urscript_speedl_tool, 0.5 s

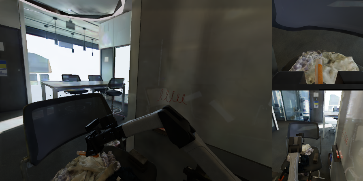R -225 428 516, -85 52 12, 14 0 99, 14. Camera 537, 1 15 99, 100 -5 0

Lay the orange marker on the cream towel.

speedl(in_tool([-0.046, -0.014, 0.039, 0.00, 0.00, 0.01]), a=5)
rq_move(255)
